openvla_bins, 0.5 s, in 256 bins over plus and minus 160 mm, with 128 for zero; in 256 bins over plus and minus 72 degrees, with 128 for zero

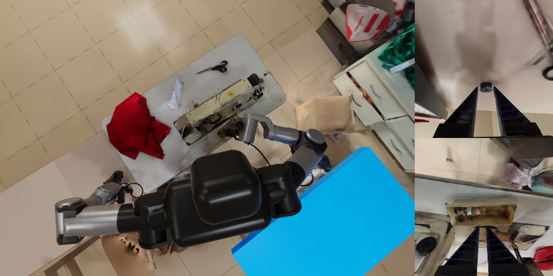R 125 -61 1064, -13 -2 99, -72 68 -8, 16. L -567 227 1139, -34 -15 93, -60 79 -9, 35. Camera 1131, 1 -11 -99

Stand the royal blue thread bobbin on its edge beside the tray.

128 128 128 128 128 128 41 128 128 128 128 129 128 55
